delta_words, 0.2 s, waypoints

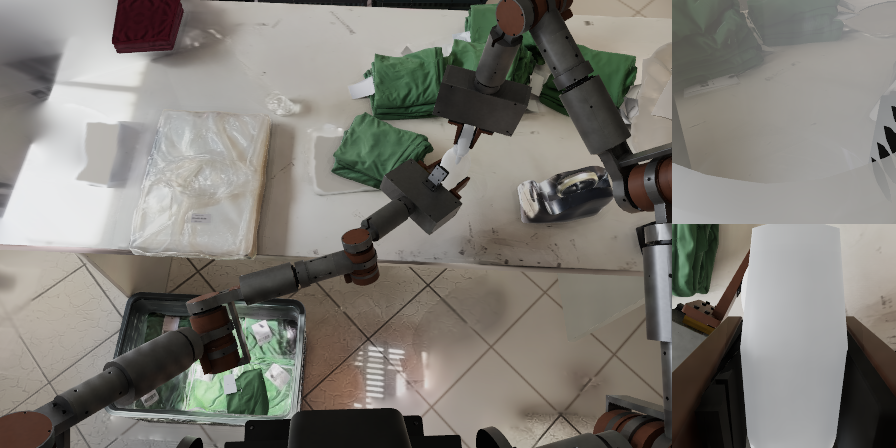R 257 800 581, 0 100 -2, 94 0 -33, 22. L 258 929 580, 74 21 65, 66 -1 -75, 57. Camera 1033, 1 90 44, 100 -1 0

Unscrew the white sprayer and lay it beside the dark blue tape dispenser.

R up 9 tipaway 1 ccw 45 close 22 L left 1 down 1 away 1 tipaway 0 close 40
